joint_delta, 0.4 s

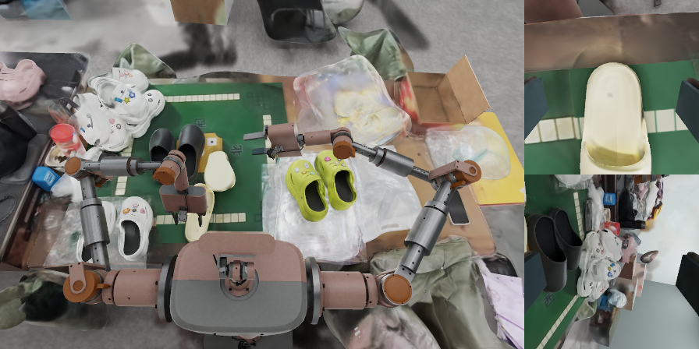R joints 6 55 11 -107 -61 -33 68, 448 -15 1062, 8 95 -31, 0 31 95, 78. L joints -9 70 -14 -113 -123 101 84, 254 205 860, -31 2 -95, 6 100 0, 77. Camera -141 -40 1900, 49 -1 -87, 1 -100 2

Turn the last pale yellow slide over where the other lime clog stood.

R500500500500500500500501 L545493528450551465482501
